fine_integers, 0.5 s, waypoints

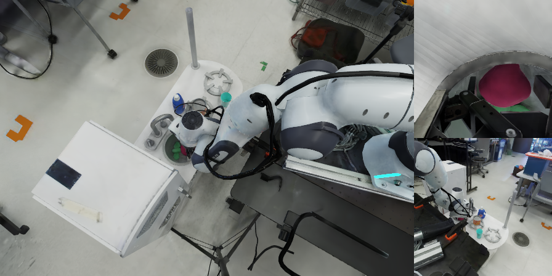R 572 210 -27, 8 8 -99, -67 74 1, 71. Camera 355 393 1060, 15 -24 -96, -84 -53 0
57174,20968,-2744,-10847,28397,760,7110

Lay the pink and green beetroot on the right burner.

57439,21060,-2549,-10849,28359,762,7093
